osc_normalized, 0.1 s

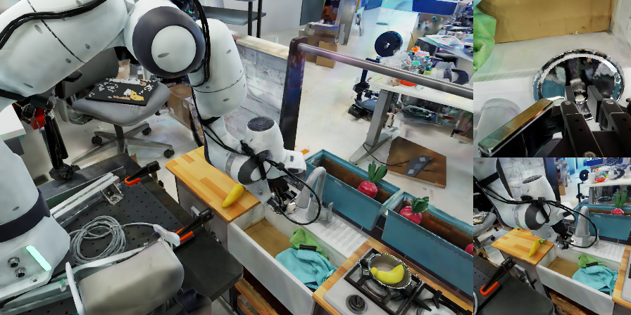R 655 -101 23, 31 -4 -95, 7 100 -2, 17. Camera 67 -587 743, 51 63 -59, 78 -63 0

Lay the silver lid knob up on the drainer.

[0.000, 0.000, 0.000, 0.000, 0.000, 0.000, 1.00]
